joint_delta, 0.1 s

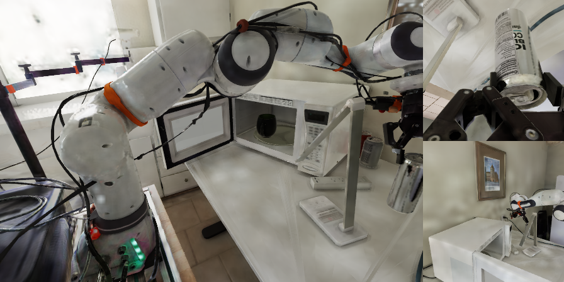R joints -4 59 -26 -43 -1 87 118, 668 -286 229, -34 -28 -90, 65 -76 -1, 57. Camera 48 -470 535, 37 83 -42, 90 -44 -8

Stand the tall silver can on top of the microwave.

R547438498448470532407499
